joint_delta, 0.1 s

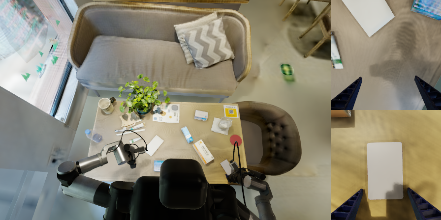R joints 36 -55 -7 -105 -73 45 -137, 155 -439 14, 33 20 -92, 52 -86 0, 78. L joints -29 80 -54 -130 59 62 99, 230 250 92, 5 -16 -99, -95 -33 0, 94. Camera 69 32 1355, 38 1 -92, 3 -100 0

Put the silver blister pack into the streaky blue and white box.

R496500505504501497500499 L500500500500500500500501
